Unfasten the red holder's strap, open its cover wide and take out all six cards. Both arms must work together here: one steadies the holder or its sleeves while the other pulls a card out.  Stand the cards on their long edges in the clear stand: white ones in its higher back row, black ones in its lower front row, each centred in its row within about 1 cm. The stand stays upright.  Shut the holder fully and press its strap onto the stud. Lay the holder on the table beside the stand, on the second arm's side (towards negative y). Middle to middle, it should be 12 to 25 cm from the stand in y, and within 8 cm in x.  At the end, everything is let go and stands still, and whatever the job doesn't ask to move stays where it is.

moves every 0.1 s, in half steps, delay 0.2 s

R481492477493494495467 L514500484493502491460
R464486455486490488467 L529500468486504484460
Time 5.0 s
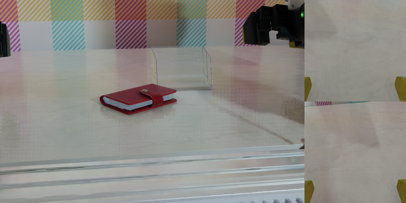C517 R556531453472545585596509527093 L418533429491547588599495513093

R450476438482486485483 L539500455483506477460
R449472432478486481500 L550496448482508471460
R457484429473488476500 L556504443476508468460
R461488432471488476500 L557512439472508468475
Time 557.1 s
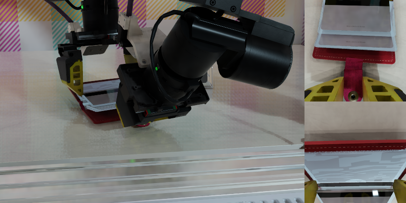C517 R482548407511599490588495547084 L496545380465567565588499548019

R473482563517502510500 L516498470492502497490
R473482563517502510500 L519498468492502497490
R475484561517500510500 L521498467490502497490
R477486561517500508500 L521498465491502495490
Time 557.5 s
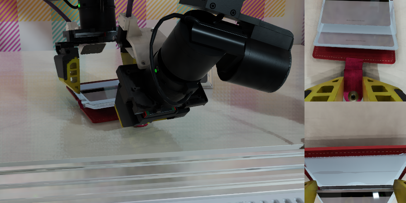C517 R480547410511599489589496546084 L496545380464566566588499548019

R480486558517500508500 L523498465491502495490
R485490546513500506500 L523498465491502495490
R491494535512500504500 L523498467491502495490
R492500525508500501500 L523498469491500493490
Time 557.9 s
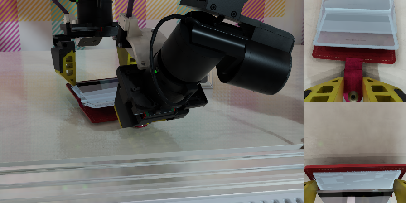C517 R477545415507599493589497546084 L496545380464566566588500548019

R495500522508500499500 L517498476493500495490
R493500521508500501500 L515498480493500495490
R497500520506500499500 L510498485
R502504514 L503498492
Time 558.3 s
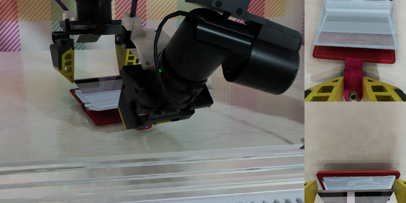C517 R476545417505600495589498546084 L498545377466568565588500547019

R507506511
R510504503
R508500501
R504498499
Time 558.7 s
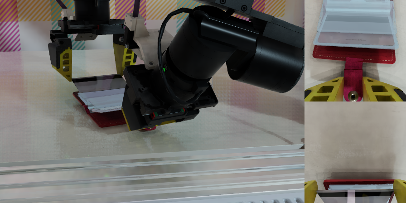C517 R475545419505600497589497545084 L498545376466569564588500547019

R505498497
R505500497
R507500495
R505500495
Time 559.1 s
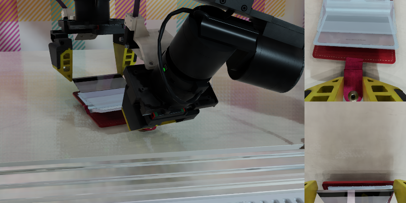C517 R475545419505600498589497546084 L499545376466569564588500547019

R503500496
hold
hold
hold
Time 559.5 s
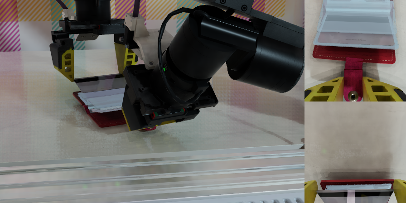C517 R476545419506600497589496546084 L499545376466569564588500547019

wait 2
R497482504 L495500507
R495464505 L492500515
R497468506 L486502524
R506480501 L481502534
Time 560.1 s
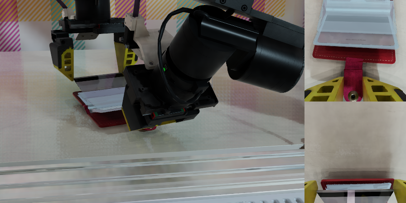C517 R475543420505600498589497546084 L499545376466569564588500547019

R525472506506504497500 L484504530
R536454517516508500500 L484504528
R539438526524510503500 L486506526
R532400545538514515500 L486504526506500501522
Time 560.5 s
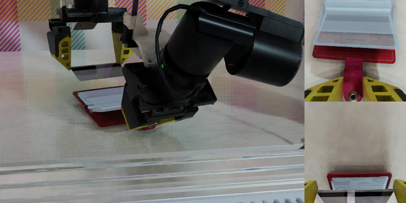C517 R478543419509600497589493546084 L498545377467571562589500546019

R524378560549516525500 L486506524506500501522
R515396553543516524500 L486504526506500501518
R516410557545516524500 L489502523506500501500
R522424560547518523500 L489502519
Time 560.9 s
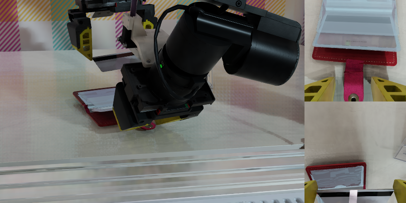C517 R485532424507599510590489541084 L498545377467571562588500547039

R536430562552520521500 L490480511
R535420569559522526500 L494456501
R532418575563524529500 L488454496500516502511
R530420577564524531500 L484452496500530502511
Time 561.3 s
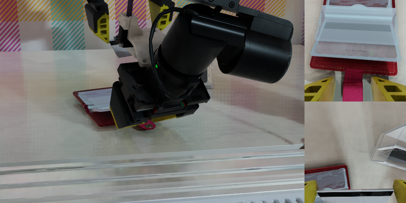C517 R493527430507596525593484535084 L497545380467570563588499547039

R529430579564524531500 L480458495498542500506
R532436577564522531500 L494466499500548498500
R529440579566522531500 L504470501501552496500
R529438579566522531500 L510472503501552494500
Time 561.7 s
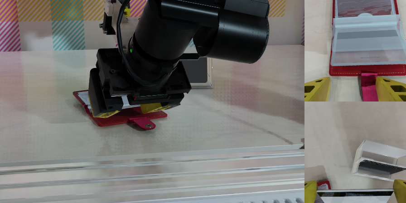C517 R501524438505589546596483524084 L490541378475572565594503533050

R527436581568520532500 L512472504501554492500
R529436581570520532500 L514472504499554492500
R531434579570518532500 L516472504499554492500
R531430579572518532500 L518472502499554492500
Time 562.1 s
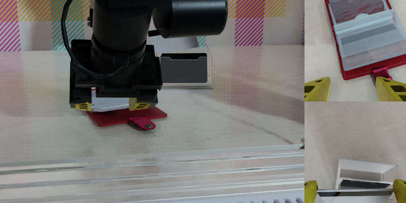C517 R508525445505579561598484513084 L486539377490573567599503511050

R515424563559514528500 L518474502499554492500
R497418548547510527500 L516474500499554492500
R487416535537506523500 L518472501499554490500
R491426523529504520500 L518470499499556490500
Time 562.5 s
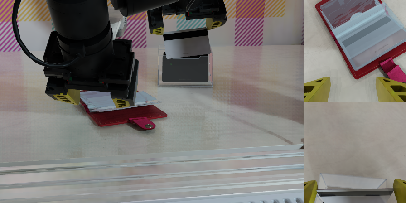C517 R515525453506564576599487503084 L481537377508576565599504484050

R494434517526504518500 L525470510497558490516
R496438514524504517500 L529472522497560492516
R496446512520502517500 L532472529497562492508
R495460509514502512500 L534472529497564492500
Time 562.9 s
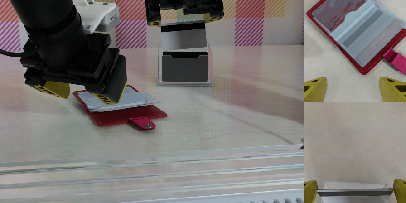C517 R514521455504559580600490502084 L477536379522578558592502461065

R493480507509500507500 L539470526497566490500
R495496503 L541466526498568488500
R496504499 L543462526500566486500
R498506498 L547456527502562484500
